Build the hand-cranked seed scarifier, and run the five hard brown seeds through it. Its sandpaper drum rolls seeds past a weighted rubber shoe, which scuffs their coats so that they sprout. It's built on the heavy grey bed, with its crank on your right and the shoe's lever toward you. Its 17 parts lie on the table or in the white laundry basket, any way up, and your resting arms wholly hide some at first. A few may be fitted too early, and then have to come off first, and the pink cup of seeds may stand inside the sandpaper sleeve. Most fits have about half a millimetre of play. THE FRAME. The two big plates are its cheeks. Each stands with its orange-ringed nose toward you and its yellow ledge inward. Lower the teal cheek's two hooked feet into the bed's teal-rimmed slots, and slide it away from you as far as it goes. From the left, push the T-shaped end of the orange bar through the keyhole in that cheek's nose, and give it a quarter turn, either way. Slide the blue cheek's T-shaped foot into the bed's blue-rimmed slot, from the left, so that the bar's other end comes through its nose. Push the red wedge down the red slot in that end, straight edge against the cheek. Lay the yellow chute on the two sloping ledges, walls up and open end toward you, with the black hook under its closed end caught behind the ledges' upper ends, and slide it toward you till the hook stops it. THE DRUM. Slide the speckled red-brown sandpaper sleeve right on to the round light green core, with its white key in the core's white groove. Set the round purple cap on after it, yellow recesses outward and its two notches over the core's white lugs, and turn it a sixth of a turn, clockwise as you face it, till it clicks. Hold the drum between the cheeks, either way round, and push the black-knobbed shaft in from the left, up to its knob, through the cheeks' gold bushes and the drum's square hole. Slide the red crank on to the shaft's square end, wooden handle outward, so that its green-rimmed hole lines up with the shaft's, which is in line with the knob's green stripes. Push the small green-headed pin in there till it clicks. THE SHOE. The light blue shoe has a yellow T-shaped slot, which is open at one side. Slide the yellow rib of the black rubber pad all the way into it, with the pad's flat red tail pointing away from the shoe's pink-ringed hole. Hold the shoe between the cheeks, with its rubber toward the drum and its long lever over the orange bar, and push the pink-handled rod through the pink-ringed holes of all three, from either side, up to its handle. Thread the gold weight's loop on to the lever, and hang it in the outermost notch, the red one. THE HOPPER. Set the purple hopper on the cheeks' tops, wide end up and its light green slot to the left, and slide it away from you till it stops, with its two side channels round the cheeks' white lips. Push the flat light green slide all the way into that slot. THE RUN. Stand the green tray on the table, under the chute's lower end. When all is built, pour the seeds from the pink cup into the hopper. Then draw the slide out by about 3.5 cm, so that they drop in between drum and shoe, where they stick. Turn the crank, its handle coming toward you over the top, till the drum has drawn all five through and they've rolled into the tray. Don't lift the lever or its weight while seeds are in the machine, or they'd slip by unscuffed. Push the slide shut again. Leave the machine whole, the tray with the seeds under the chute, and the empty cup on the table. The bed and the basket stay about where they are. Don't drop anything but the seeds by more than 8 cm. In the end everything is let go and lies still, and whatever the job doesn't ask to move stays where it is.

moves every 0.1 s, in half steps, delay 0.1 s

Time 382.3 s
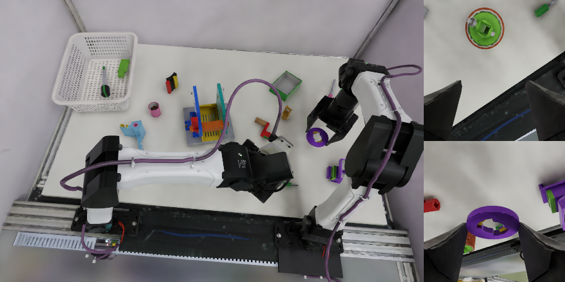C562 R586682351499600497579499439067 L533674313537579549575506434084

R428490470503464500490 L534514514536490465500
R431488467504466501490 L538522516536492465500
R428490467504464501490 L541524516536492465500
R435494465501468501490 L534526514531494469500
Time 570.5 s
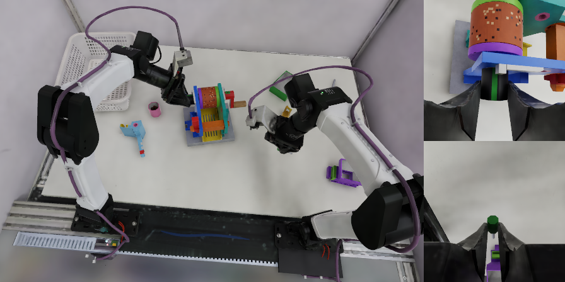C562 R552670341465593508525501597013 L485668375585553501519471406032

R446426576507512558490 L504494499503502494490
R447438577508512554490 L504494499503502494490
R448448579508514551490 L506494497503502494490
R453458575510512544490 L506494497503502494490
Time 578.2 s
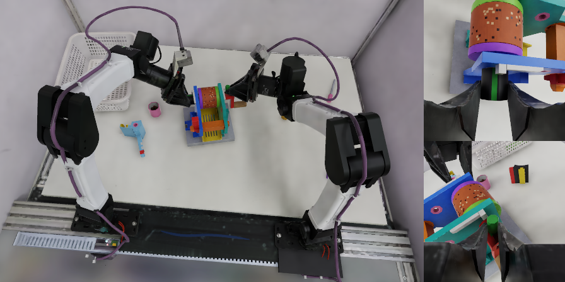C562 R513661385407514533536524590013 L485668375585553501519471406032

L504494499503502494490
L506494497503502494490
L506494497503502494490
L506494497503502494490
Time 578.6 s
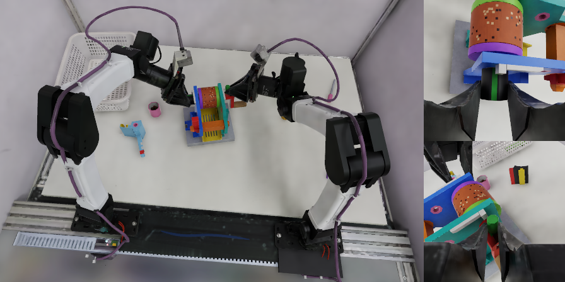C562 R513661385407513533535523591013 L485668375585553501519471406032

L504494499503502494490
L504494499503502494490
L504494499503502494490
L504494499503502494490
L506494497503502494490
L506494497503502494490
L506494497503502494490
R500504500499500501514 L504494499503502494490
R500504500500500500514 L504494499503502494490
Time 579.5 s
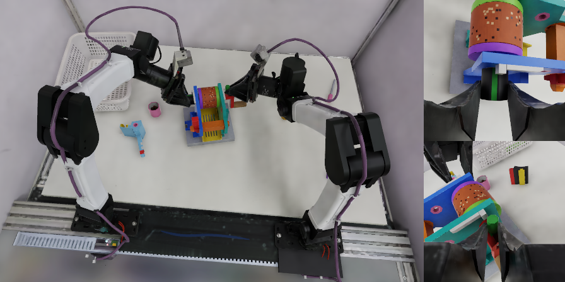C562 R513661385407513533535523591013 L485668375585553501519471406032

R499502499500500500513 L504494499503502494490
L504494499503502494490
L504494499503502494490
L506494497503502494490
L506494497503502494490
R514494497 L506494497503502494490
R526486495501502499500 L504494499503502494490
R534482489 L504494499503502494490
R538480485 L504494499503502494490
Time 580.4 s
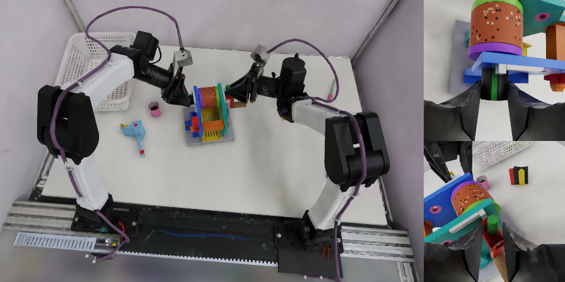C562 R514661385407513534536522591026 L485668375585553501519471406032

R538478485 L504494499503502494490
R533474485 L504494499503502494490
R519464485507494501500 L504494499503502494490
R513444490517492503500 L506496497503502494490
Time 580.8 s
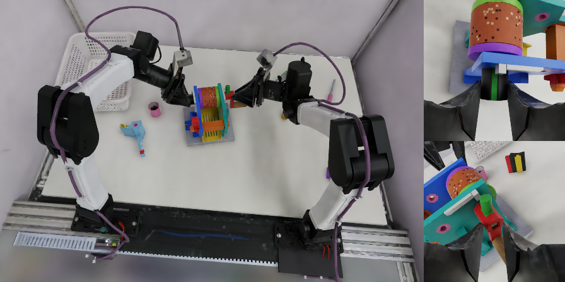C562 R519666383408518535539531587026 L485668375585553501519471406032

R513432493523492503500 L506496497503502494490
R517426494525492503500 L506496497503502494490
R518424496527494504500 L504496499503502494490
R513426496527494504500 L504496499503502494490
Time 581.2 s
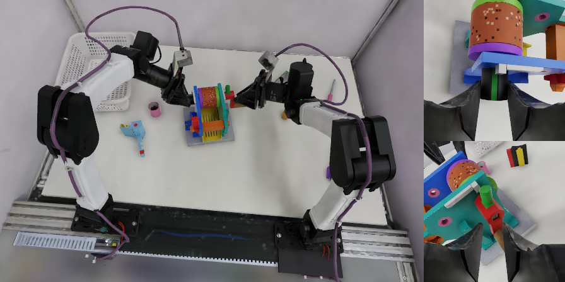C562 R521666382408519534539532586026 L485668375585553501519471406032

R507430499527494504500 L504496499503502494490
R503434497525492503500 L504494499503502494490
R503436500525494503500 L504496499503502494490
R503436500525494503500 L506494497503502494490
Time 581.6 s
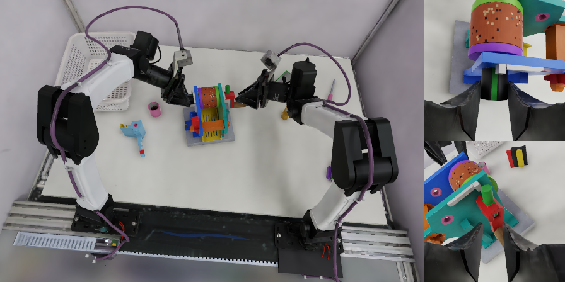C562 R522665382408519534538532586026 L485668375585553501519471406032

R501434501527494504500 L506494497503502494490
R503438503525494503500 L506496497503502494490
R501450504521496504500 L504496499503502494490
R500470508514498503500 L504496499503502494490
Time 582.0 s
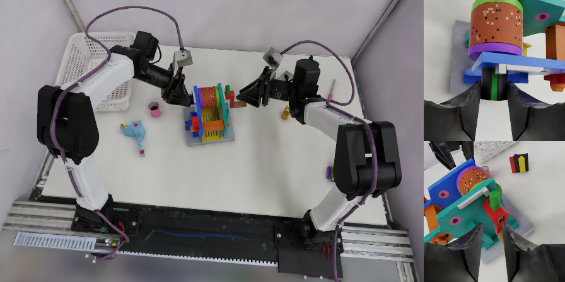C562 R522659381407515533536526590026 L485668375585553501519471406032

R498484510508500500500 L504496499503502494490
R500492508 L504496499503502494490
R500498506 L506496497503502494490
R500506503 L506494497503502494490
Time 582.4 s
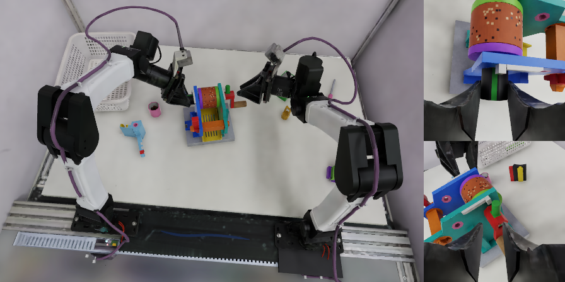C562 R522656382406513533535521591026 L485668375585553501519471406032

R500510500 L506496497503502494490
R500510500 L504494499503502494490
R500510500 L504494499503502494490
R500508500 L504496499503502494490
R500508500 L504496499503502494490
R500508500 L506494497503502494490
R500506500 L506496497503502494490
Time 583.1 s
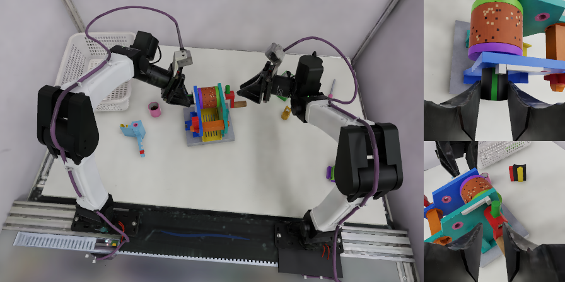C562 R522656382406513533535522591026 L485668375585553501519471406032

R500506503 L506494497503502494490
R499504501 L504496499503502494490
L504496499503502494490
L504494499503502494490
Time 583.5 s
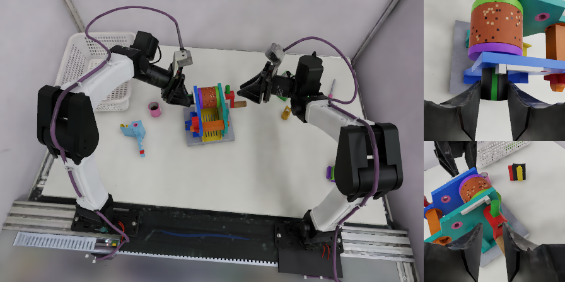C562 R522656382407513534536522591026 L485668375585553501519471406032

L504494499503502494536
L504496499503502494536
L506496497503502494534
L500504477490502498500
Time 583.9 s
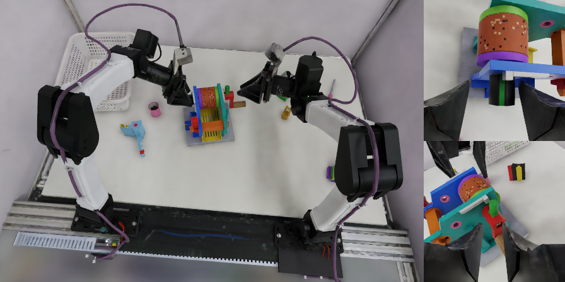C562 R522656382407513534536522591026 L486666380586550506518479404067

L496508465482502501500
L493506465482502501500
L495504466483502500500
L482498470483500503500
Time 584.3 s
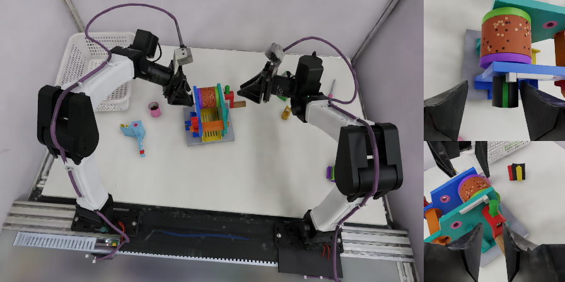C562 R522656382407513534536522591026 L486668378586550504518477404067

L471490476486500506500
L472486486490498504500
L463472497
L458460505
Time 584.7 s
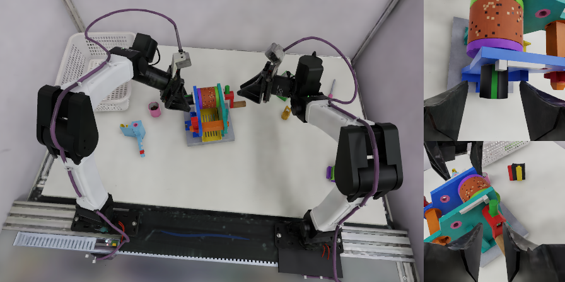C562 R522656382407513534536522591026 L483669374585553500520468407067

L456452507507500499500
L459450507509502497500
L473458504507504499500
L486466503507504499500
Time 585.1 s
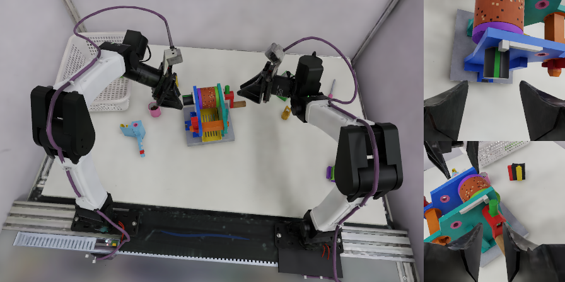C562 R522656382407514534536522591026 L477666375585553501521468408067

L494474503507504499500
L494480503506502497500
L496480504507502499500
L497480506507500499500
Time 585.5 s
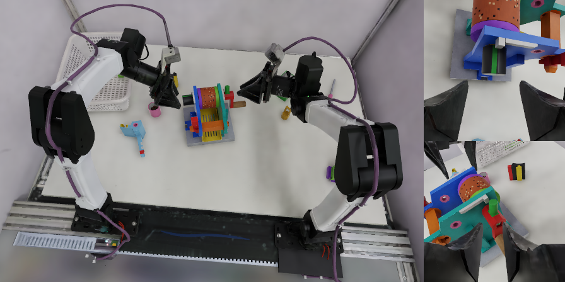C562 R522657382407514534536522591026 L477665374585553500519468407067

L496480507507500499500
L497482508
L497488506
hold
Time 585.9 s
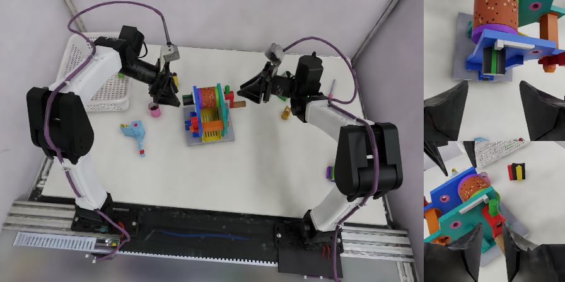C562 R522657382407514534536522591026 L476662375585552501519471406067

hold
L501504499
hold
L501504499
hold
L501504499
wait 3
R520512517499504493500
R539522531497510486500
R560532544497514477512
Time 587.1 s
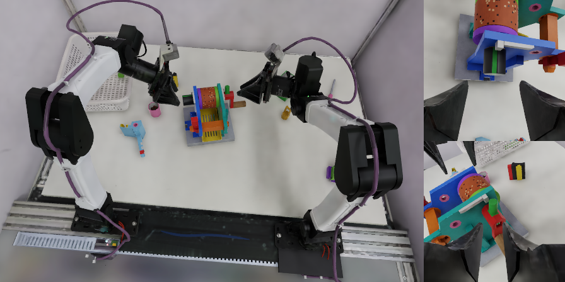C562 R523658383407515534537522590026 L476662375585552501519471406067

R580536550496518473512
R582538546496518470509
R586542536495516469514
R586546528490512467513 L500504497
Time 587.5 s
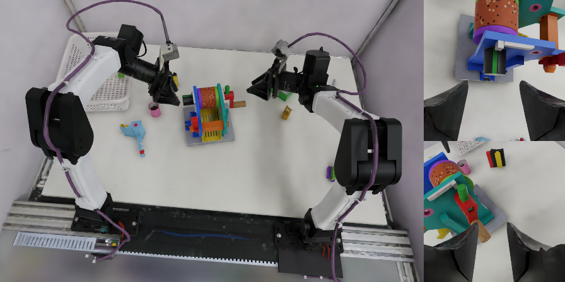C562 R534662391413527542547518587042 L476662375585552502519472406067

R590548523490512467509
R593546523489512466505
R593548518489510466505
R593546518488510465500
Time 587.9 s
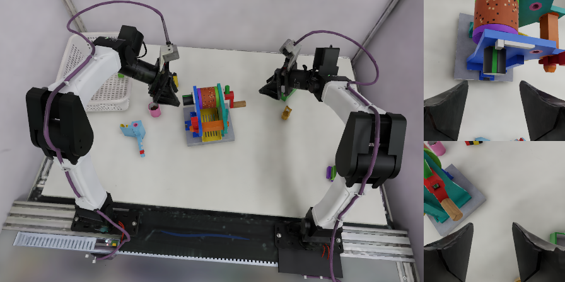C562 R547668396421541546555513583054 L476663375585552501519471406067

R569534508490506473500
R568534506490506473500
R572534508490508473500
R586534519490510470500
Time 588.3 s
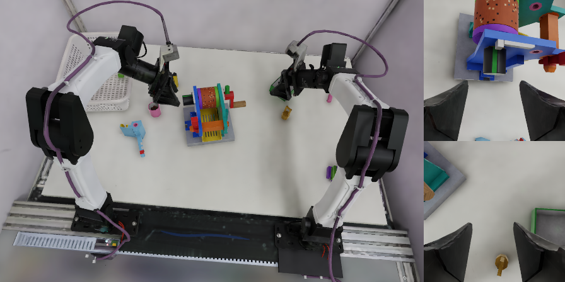C562 R557674399429553546559509580055 L476663375585552501519471406067

R596538521490510467500
R593536515490510470500
R581534508490508473500
R558522499492504480500
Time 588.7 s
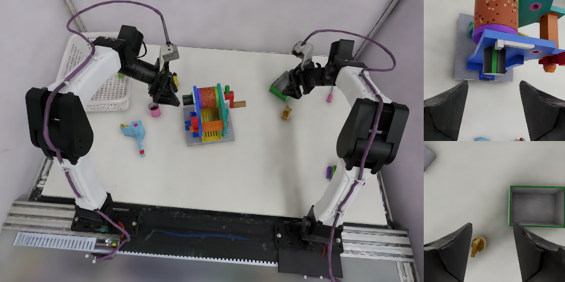C562 R570680403440564548564503577055 L476662375585552501519471406067

R535522505493502484500
R520522509496500487500
R511524511496500490500
R508522511497500491500
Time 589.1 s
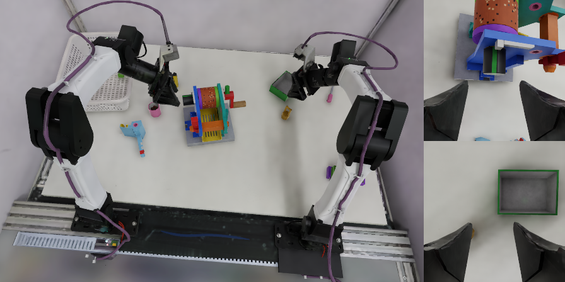C562 R574684404445569547565501576055 L476662375585552501519471406067

R504512510499500493500
R501504510
R496500513
R490500515
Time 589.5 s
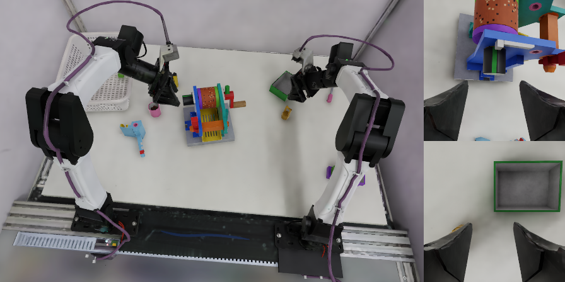C562 R575688404447571546566501575055 L476662375585552501519471406067

R489502517
R489500517
R493496515
R497490514
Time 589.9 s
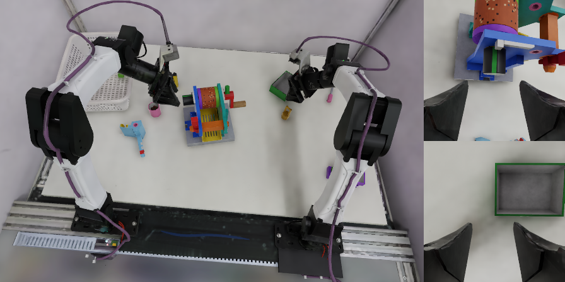C562 R574690405447572545565500576055 L476662375585552501519471406067

R497488511
R498488510
R498490510
R497490508
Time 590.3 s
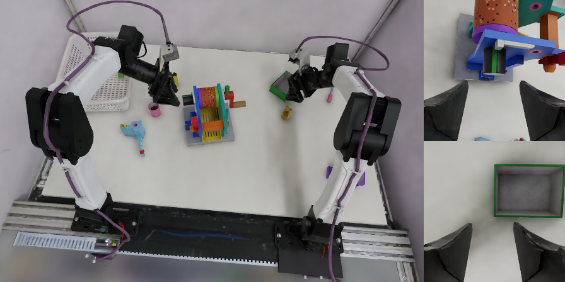C562 R574689406447571546565499576055 L476662375585552501519471406067

R497494506
hold
hold
hold
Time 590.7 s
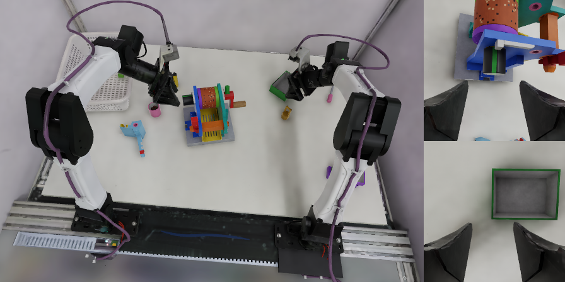C562 R574688407447571547565498576055 L476662375585552501519471406067

hold
hold
hold
R494510506500500500474
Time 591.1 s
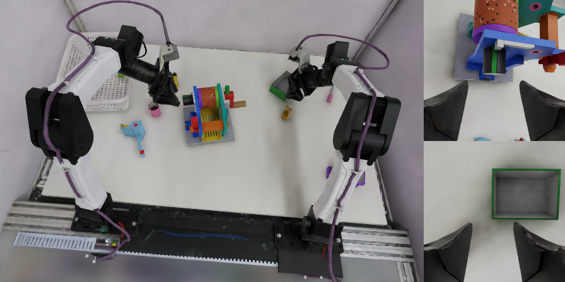C562 R574688407447571546565499576055 L476662375585552501519471406067

R487520513500500500474
R481528518500500500482
R477532520
R479530521
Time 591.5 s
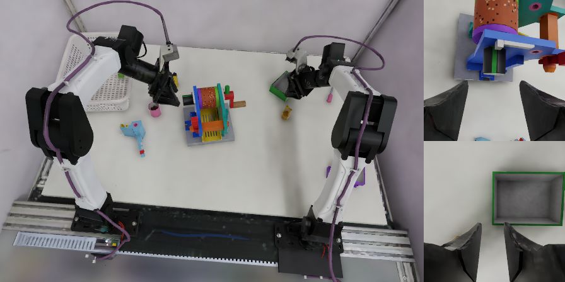C562 R571692408446571545565500576029 L476662375585552501519471406067

R480526522
R483524522
R484522524503504500500
R484522524
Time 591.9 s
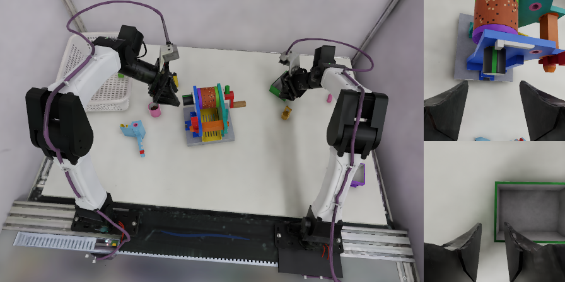C562 R568697411446571545565500576029 L476662375585552501519471406067

R486520522
R487516521
R490512518
R496504513
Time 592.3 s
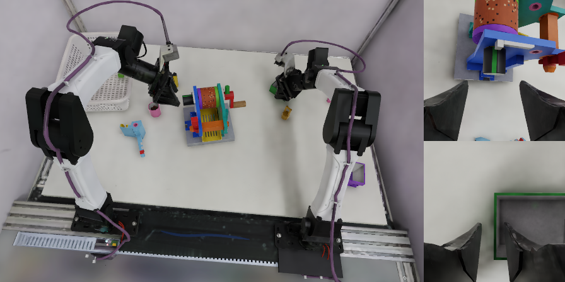C562 R565701413446571546565501576029 L476662375585552501519471406067

R500500508
R501498504
R501498504
hold
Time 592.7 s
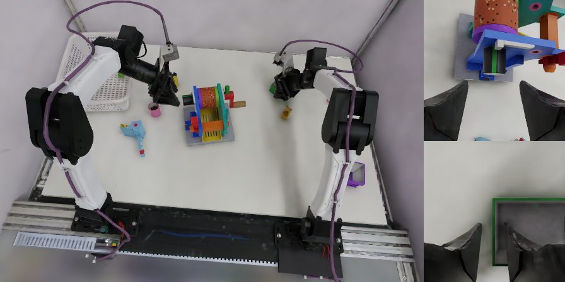C562 R565701414447571546566500575029 L476662375585552501519471406067

hold
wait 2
R500498500500498500471
R500498500500498500471
R500500500500498500483
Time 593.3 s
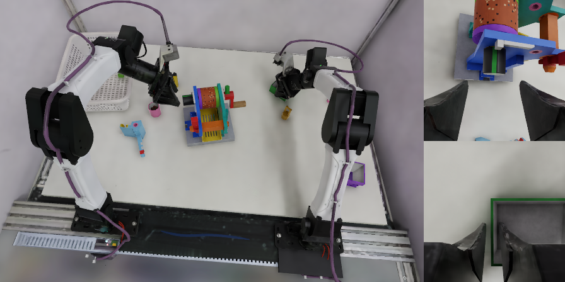C562 R565700415447571547566499575005 L476662375585552501519471406067

R499502496
R499500496
R499500496
R499488496
R499474496
R499454496
R500436497
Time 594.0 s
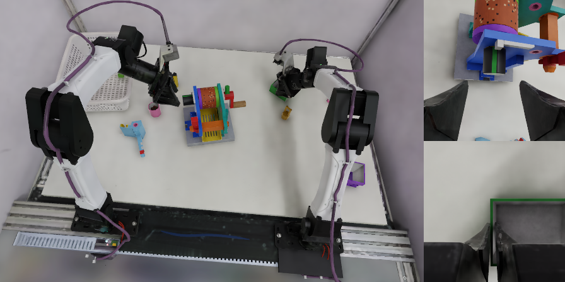C562 R565700414447572546566501575005 L476662375585552501519471406067

R500430500
R500428500
R500440497
R500448497
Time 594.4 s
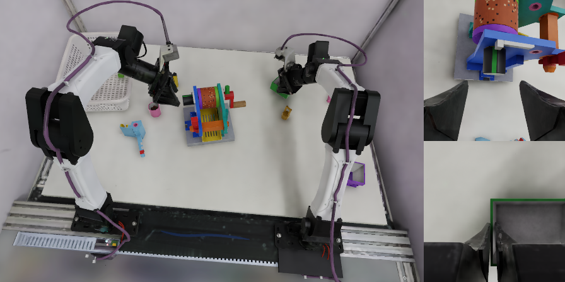C562 R565696414447572544566502575005 L476662375585552501519471406067

R500452500507500499496
R500452503508500500496
R500450506510500499496
R500452508511500500496
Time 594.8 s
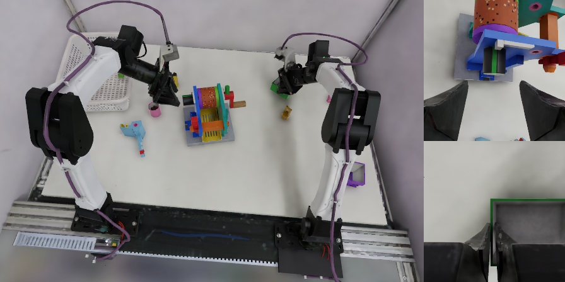C562 R565695413447573543566504575005 L476662375585552501519471406067

R500458508510500499496
R501472507508500500496
R500494503
R499512499
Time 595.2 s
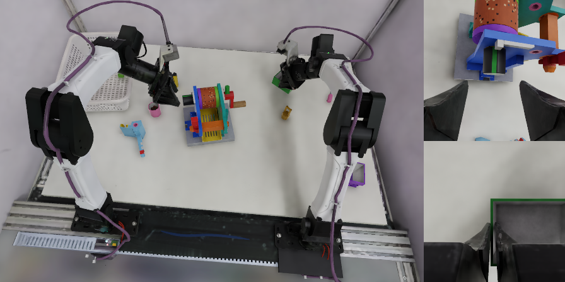C562 R565688414447571547566499575005 L476662375585552501519471406067

R499516499
R499516499
R499516499
R500516497
R499518496
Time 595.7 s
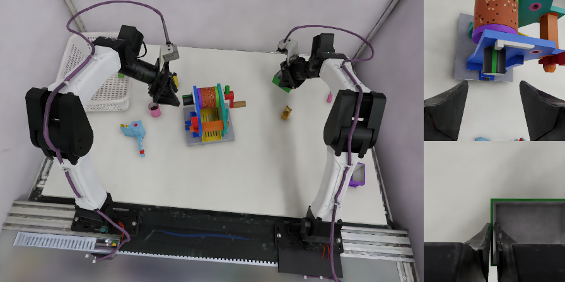C562 R565688415447570548566498575005 L476662375585552501519471406067

R499516496
R500512497
R499508499
R499508499
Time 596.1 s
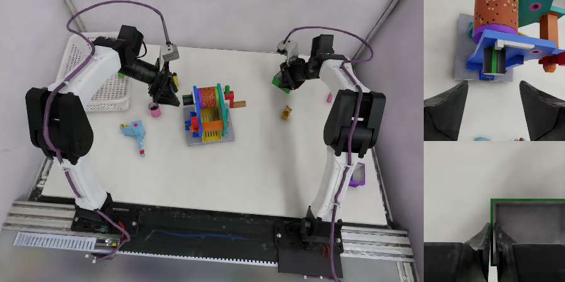C562 R565688414447571547566499575005 L476662375585552501519471406067

R517484489
R534460478500500500496
R533416471504498501496
R529372469508496503496
R509326475516492504496
R497340486517490503496
